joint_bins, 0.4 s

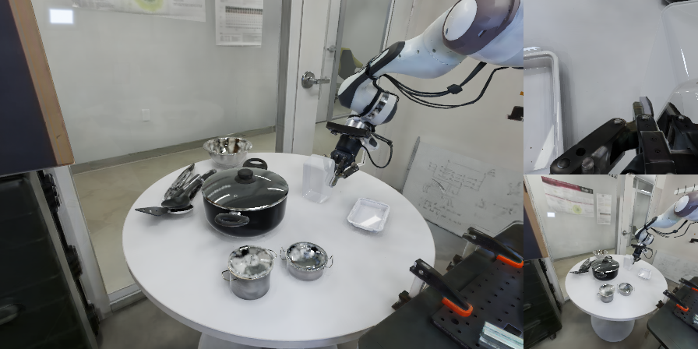R joints -31 69 11 -67 22 105 40, 616 -120 65, -18 67 -72, 97 26 0, 7. Camera 37 552 518, 74 -51 -45, -56 -83 3

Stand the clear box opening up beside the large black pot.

128 128 128 128 128 128 128 0
